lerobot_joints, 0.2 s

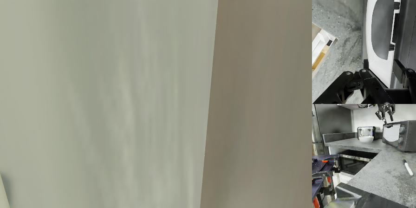R joints -13 2 25 -132 -16 158 111, 603 120 201, 42 1 -91, 91 5 42, 46. Camera -134 547 546, 64 -60 -47, -68 -73 0
{"j1.pos": -13.5, "j2.pos": 2.2, "j3.pos": 24.8, "j4.pos": -132.4, "j5.pos": -16.0, "j6.pos": 158.0, "j7.pos": 110.6, "grip.pos": 52}

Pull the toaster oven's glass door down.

{"j1.pos": -13.7, "j2.pos": 5.3, "j3.pos": 24.4, "j4.pos": -130.9, "j5.pos": -18.7, "j6.pos": 159.4, "j7.pos": 112.2, "grip.pos": 52}
